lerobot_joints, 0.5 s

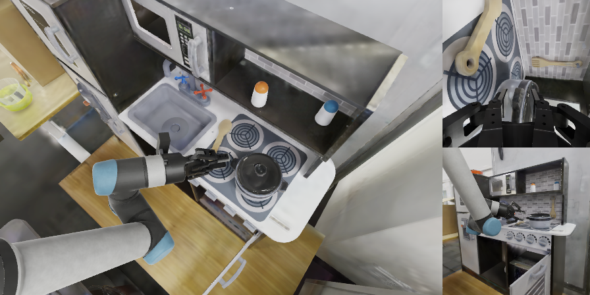R joints -190 -44 108 -226 -112 -83, 720 -82 325, 80 -52 -30, 25 -16 95, 30. Camera 520 -252 914, 35 30 -89, 65 -76 0
{"j1.pos": -189.8, "j2.pos": -43.7, "j3.pos": 108.4, "j4.pos": -226.0, "j5.pos": -111.9, "j6.pos": -82.9, "grip.pos": 36}

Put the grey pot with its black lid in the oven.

{"j1.pos": -190.8, "j2.pos": -41.9, "j3.pos": 105.4, "j4.pos": -224.6, "j5.pos": -110.7, "j6.pos": -83.2, "grip.pos": 32}
